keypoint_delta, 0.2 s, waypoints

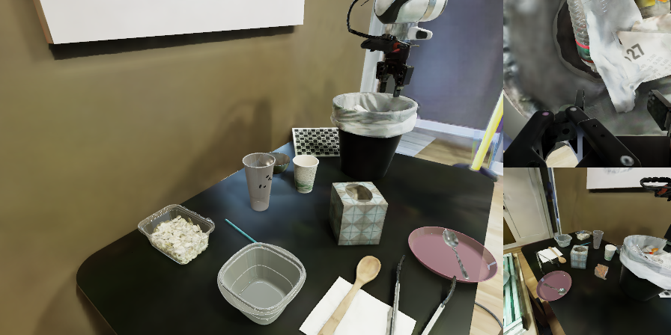R 476 247 1002, 0 100 0, -31 0 95, 65. Camera 552, -1 47 88, 100 3 0

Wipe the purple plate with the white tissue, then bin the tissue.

R509438505500500505502499496
